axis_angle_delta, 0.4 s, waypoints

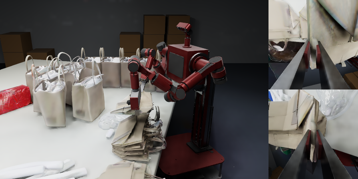R 430 121 307, 41 30 -86, -45 -76 -47, 9. L 592 452 305, -12 -11 -99, -44 -88 15, 9. Camera 1041 1609 900, -33 -88 -34, -94 35 0

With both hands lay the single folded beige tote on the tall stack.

right position: 0.5 2.1 -8.3; rotation: 0.37 0.93 -0.01 3.9; gripper: 0.0
left position: 0.8 1.9 -7.6; rotation: 0.84 0.53 -0.12 4.1; gripper: 0.0
